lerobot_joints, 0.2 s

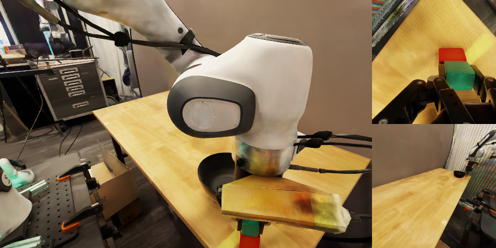R joints -34 31 -6 -111 6 142 -89, 483 -391 58, 0 0 -100, -72 70 0, 32. Camera 264 -534 417, 46 76 -45, 84 -54 -6
{"j1.pos": -33.6, "j2.pos": 30.6, "j3.pos": -5.6, "j4.pos": -111.4, "j5.pos": 5.5, "j6.pos": 141.7, "j7.pos": -88.6, "grip.pos": 39}

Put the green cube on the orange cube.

{"j1.pos": -33.7, "j2.pos": 31.4, "j3.pos": -5.6, "j4.pos": -110.9, "j5.pos": 5.6, "j6.pos": 142.0, "j7.pos": -88.7, "grip.pos": 0}
